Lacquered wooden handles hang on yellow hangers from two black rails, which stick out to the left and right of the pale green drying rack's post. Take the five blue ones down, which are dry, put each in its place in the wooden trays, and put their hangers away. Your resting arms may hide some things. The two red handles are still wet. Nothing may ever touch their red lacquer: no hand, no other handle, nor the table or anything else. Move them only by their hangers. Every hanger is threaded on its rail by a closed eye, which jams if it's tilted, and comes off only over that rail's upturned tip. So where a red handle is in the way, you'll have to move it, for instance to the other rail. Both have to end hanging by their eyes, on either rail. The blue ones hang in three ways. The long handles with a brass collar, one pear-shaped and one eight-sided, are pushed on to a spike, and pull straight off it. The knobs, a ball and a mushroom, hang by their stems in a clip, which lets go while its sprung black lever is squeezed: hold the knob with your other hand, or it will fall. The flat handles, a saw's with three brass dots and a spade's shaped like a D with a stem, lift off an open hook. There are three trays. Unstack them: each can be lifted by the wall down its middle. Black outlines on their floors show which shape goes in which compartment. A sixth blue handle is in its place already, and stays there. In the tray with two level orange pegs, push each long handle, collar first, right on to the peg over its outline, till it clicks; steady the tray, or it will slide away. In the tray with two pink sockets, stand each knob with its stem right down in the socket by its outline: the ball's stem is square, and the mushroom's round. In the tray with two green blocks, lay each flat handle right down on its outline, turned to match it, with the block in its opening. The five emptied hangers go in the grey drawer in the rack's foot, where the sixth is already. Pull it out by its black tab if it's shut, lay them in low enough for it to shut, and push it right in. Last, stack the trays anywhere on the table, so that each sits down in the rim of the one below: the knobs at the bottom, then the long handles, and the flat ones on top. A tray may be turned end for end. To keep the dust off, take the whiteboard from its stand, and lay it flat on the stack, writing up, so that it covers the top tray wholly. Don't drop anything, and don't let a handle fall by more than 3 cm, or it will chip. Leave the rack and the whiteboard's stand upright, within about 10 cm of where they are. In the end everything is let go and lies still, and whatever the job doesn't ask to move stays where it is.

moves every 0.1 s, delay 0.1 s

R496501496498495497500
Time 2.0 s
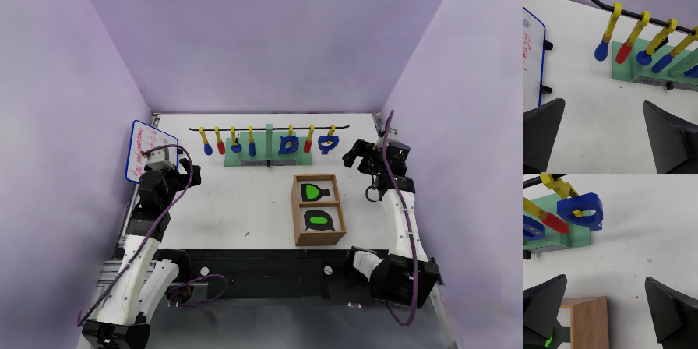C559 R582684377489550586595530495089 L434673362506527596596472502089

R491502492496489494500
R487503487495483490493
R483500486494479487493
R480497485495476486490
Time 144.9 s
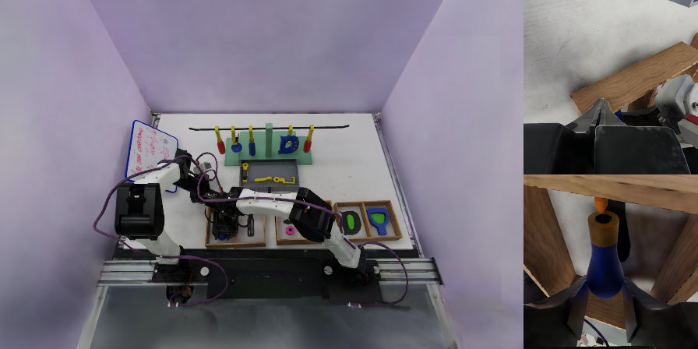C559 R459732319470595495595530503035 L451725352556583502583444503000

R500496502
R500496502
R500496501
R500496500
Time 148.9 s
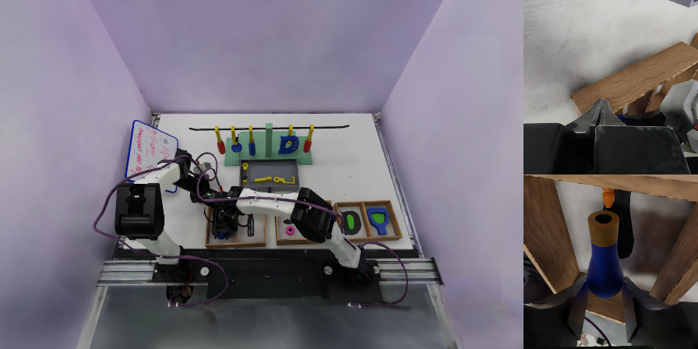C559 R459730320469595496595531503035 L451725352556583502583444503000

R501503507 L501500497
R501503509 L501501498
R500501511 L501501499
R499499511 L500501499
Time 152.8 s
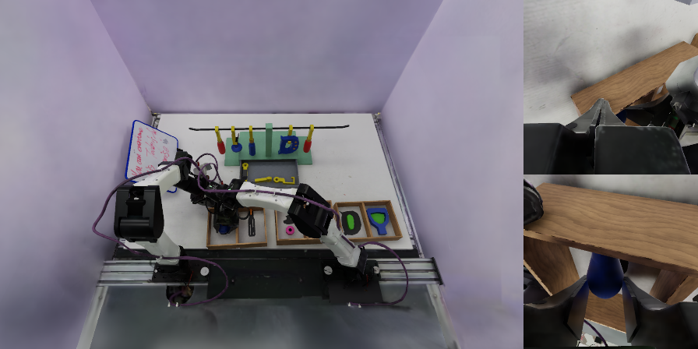C559 R460731326471595494595530504035 L451726351556583503583444504000

R497501506503501501490 L500500496
R497501506503501501490 L500499496
R497501506503501501490 L500499496
R497501506503501501490 L500499496
R497501506503501501490 L500499496
R497501505503501501490 L500499496
R497501505503501501490 L501499496
R498501505 L501499496
R498501505 L501499496
R498500505 L501499496
R498500505 L501499496
R498500505 L501499496
R498500505 L501499496
R498500505 L501499496
R499500500501500500490 L501499507499499500500
R500501496500500500490 L500498517500498500500
R500501496500500500514 L500498517
R501501495499500500512 L501500516
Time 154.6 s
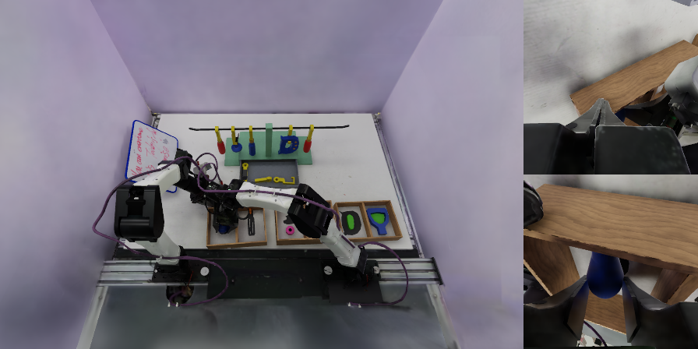C559 R459732326470595496595530505035 L451725351555583503583445504000

R503501493498499499512 L501502513
R507501483493498498500 L501503518505498499500
R510502471490496496500 L500504525509499499500
R511503464487495495500 L500504528511499499500
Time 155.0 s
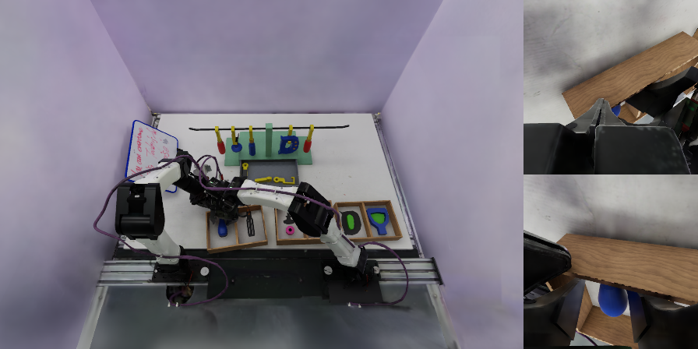C559 R457731334466594507594534503047 L451724348555583496583445510000

R512503466487495495500 L500504528511499499500
R512503468488495495500 L500502528512499500500
R513503472489496495500 L499501527512499500500
R511501477490497496500 L499500525512500500500
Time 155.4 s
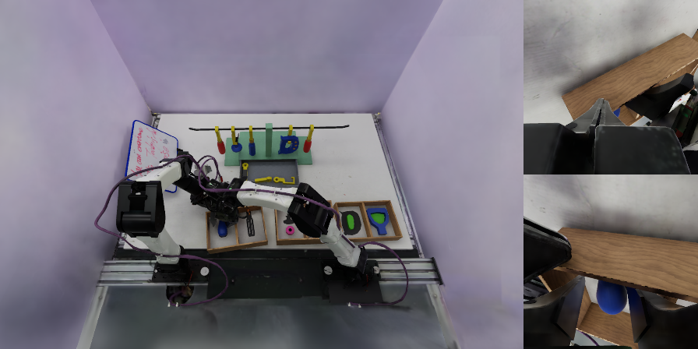C559 R457732332467594504594533504047 L452725348556583495583445511000

R510500484492498496500 L499501521511500500500
R511484490495499497500 L500502515508500500500
R510469495497500497500 L500502510506500500500
R509468498 L500501506504500500500
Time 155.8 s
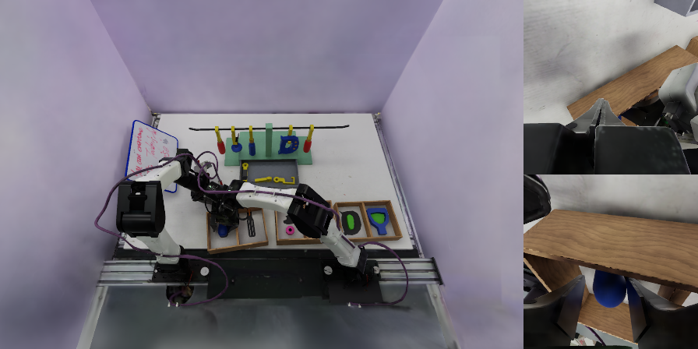C559 R459732326469595496595531505047 L452725353556583502583444507000

R508456507505498503500 L500488502
R509448514511495509500 L500474500
R512449520516492514500 L500466505506498503514
R516456524521488517500 L501461510512496505506
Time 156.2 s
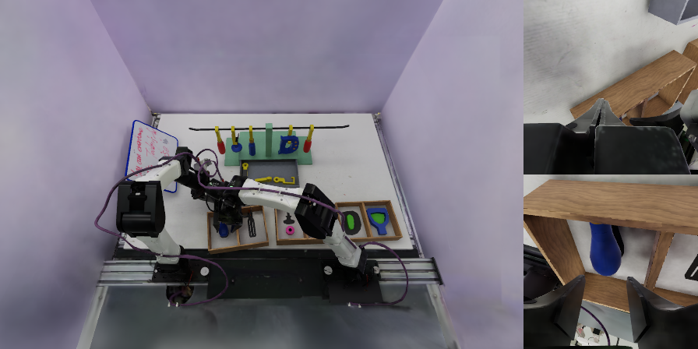C559 R464723324471596494595529507047 L452723356556583505583444505000

R516468531524487519500 L501466511517494507508
R511475537526487520500 L499474514519493510500
R506476540528486522500 L498482519521492511505
R503472541529486523500 L496488521522490512500
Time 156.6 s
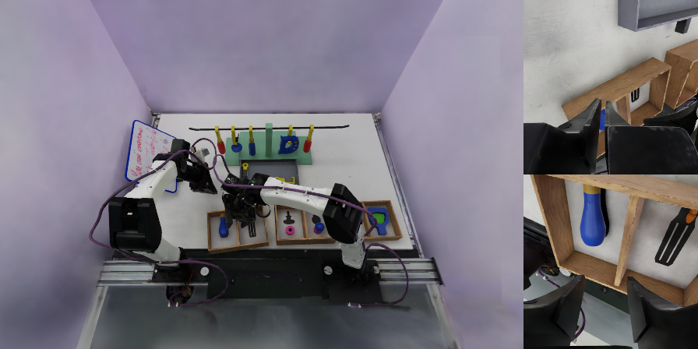C559 R474715325461592500590538522047 L453711360553582522584446498007

R503469541530485524500 L495492521522489512505
R502465541530485525500 L494491524523489512500
R502464540530485525496 L493488527525488512506
R502464538530484525500 L493487529526488512500
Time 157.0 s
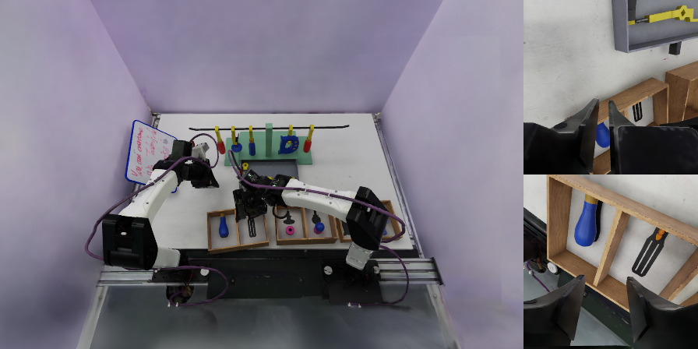C559 R481711331446584511579546541046 L454707365544579542589454492012

R502464536530484525495 L493486529527488512506
R503463535530484525500 L492484531527487512500
R503461535530484525500 L492483532528487511506
R504459535531483525500 L491481533528486511500
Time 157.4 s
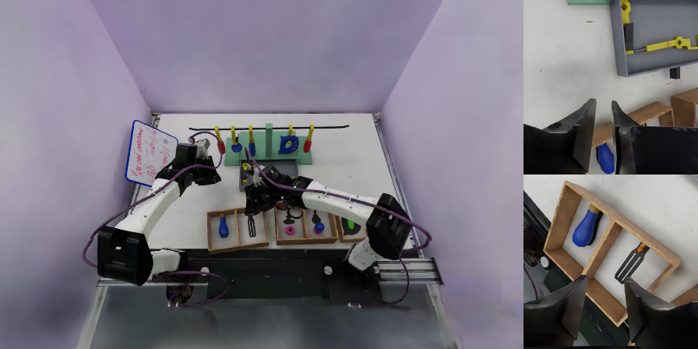C559 R488707337432571516565549559042 L455703370535571561593464488019

R505458534531483525500 L490480532529486511506
R506458532532483524500 L490477533530486511500
R507458530532483524500 L490475533531486510506
R508458528532482524500 L489473533531486510500
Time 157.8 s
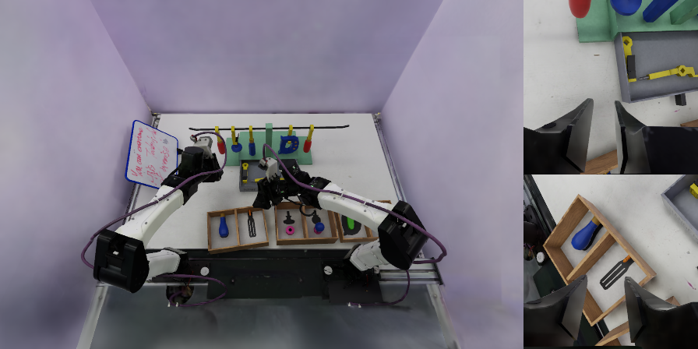C559 R494702344418555518548547574042 L456700377525558577596475488025

R509457527532482524500 L488471532532486511506
R511457527532482524500 L488469532533486511500
R512457525533482523500 L489470531532485511506
R513457523533482523500 L488471530532485511500
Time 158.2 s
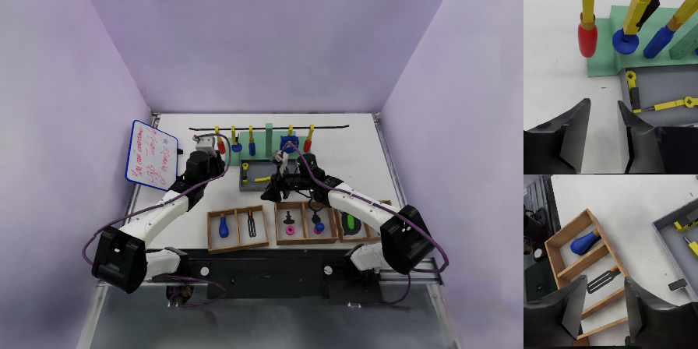C559 R499697349409539515532541586042 L457696383517541589598484489031

R514458521533482522495 L488471529531485510505
R513462519532483520495 L487470526530486509500
R510470516527486516500 L487471521525487507500
R507477512523489513500 L487474518520489505500
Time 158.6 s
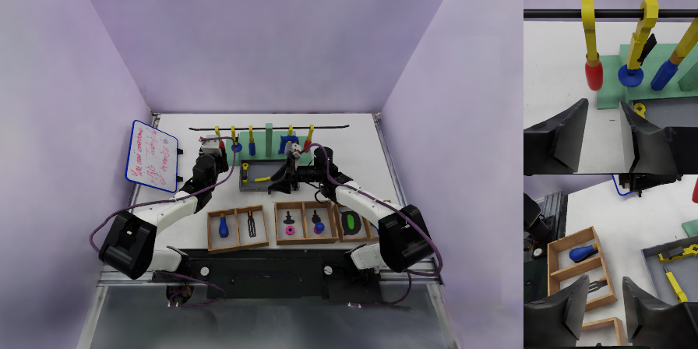C559 R505688355402517507511524596037 L457691392507518598600496494036

R505481510519491510500 L487478515515491503500
R505484510517494509500 L488484513511492502500
R505486512515496507500 L489487512508493501500
R505488512513497506500 L489487512507493501500
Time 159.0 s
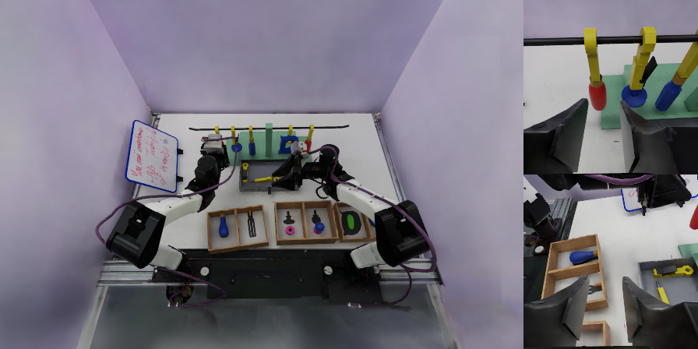C559 R507684356400508500501514599037 L457689396503507600600500497036

R505489512512498506500 L489485513507493501500
R505490513511498506500 L488483514507493500500
R504491513510499505500 L487483513507493500500
R503493511508500504500 L487484509506493500500
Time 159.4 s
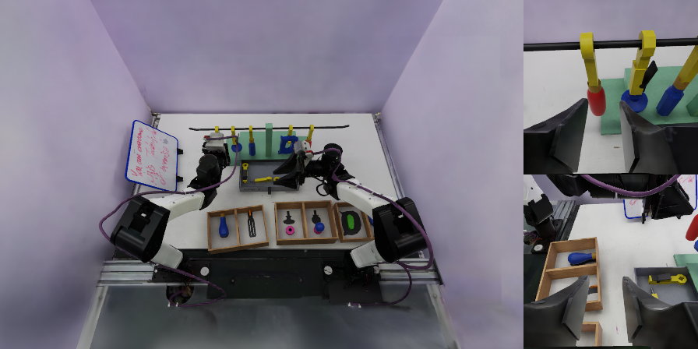C559 R508683357400504496497508600037 L458689398503506600600501497036

R502494510507501503500 L488485507506494500500
R502494510507502503500 L489487505505494500500
R502496511506503502500 L489487505505494500500
R502497511505503502500 L489488504505494500500
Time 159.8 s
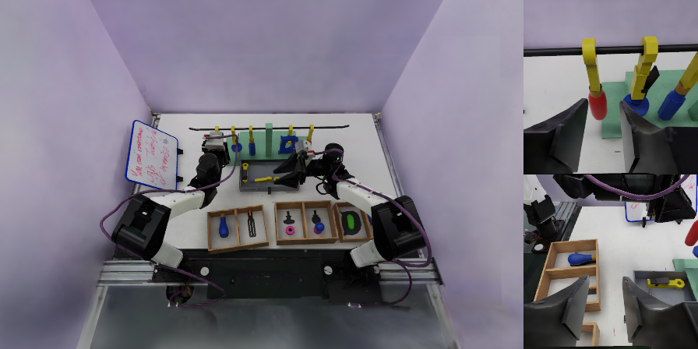C559 R508682357400502494494505600037 L458688399502505600600501497036

R502497510504503501500 L489488504505494500500
R501497508504502501500 L489489504504495500500
R500496505503501501500 L491492503503496500500
R499496504 L495496501
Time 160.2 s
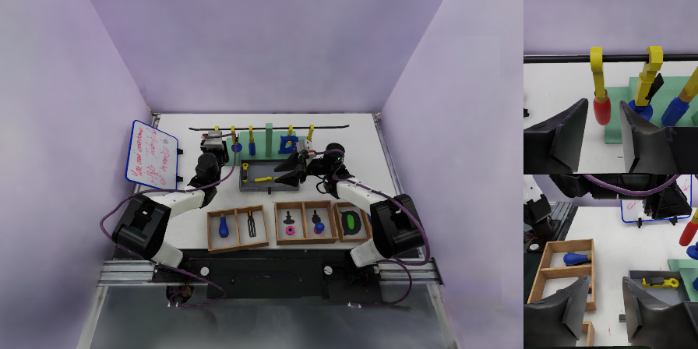C559 R509682358400502496496503600037 L456686400499501600600501501036

R499497503
R500497502
R500497501 L502502499
R500497501 L502502499
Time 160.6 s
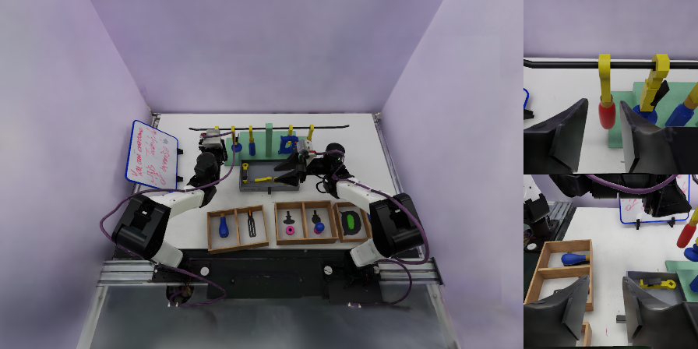C559 R509682359400501496496501600037 L454685400497500600600501503036

R500497501 L502502499
R500497501 L502503499
R500498501 L502502499
L502502499
L502502499
L502502499
L501501507499500500495
L501500515499500500495
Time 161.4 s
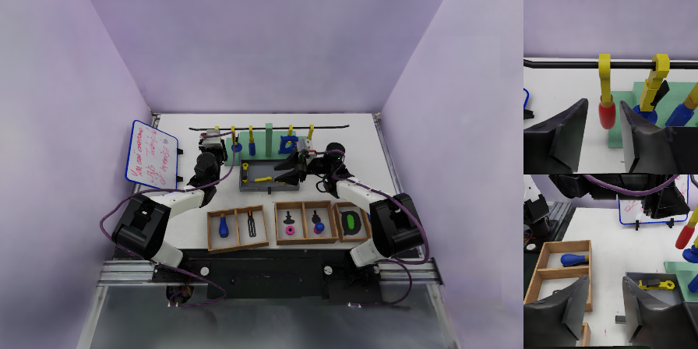C559 R509681359400501496496501600037 L454685400497500600600501503036

L501500522499500500492
L499500524
L497502521
L498503517
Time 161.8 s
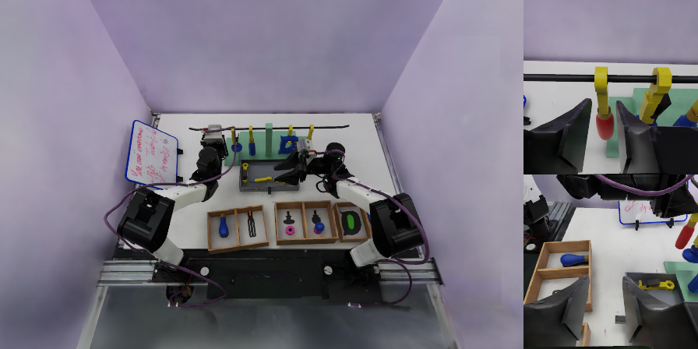C559 R509681359400501496496501600037 L455684405496499600600501504028

L499502512
L499502507
L499501504
L499500503
